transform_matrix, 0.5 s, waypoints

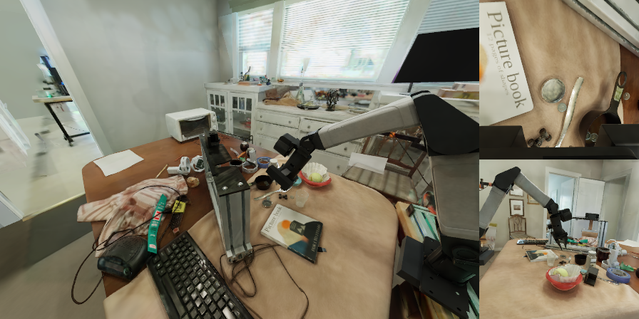R 463 45 87, 33 21 -92, 94 3 34, 24. Camera 207 509 516, 64 -58 -51, -67 -74 -1
matrix: -0.095 0.940 0.328 0.463 0.977 0.026 0.210 0.045 0.189 0.341 -0.921 0.087; gripper: 0.024

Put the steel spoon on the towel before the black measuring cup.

matrix: -0.122 0.901 0.416 0.470 0.976 0.034 0.213 0.042 0.178 0.433 -0.884 0.147; gripper: 0.026
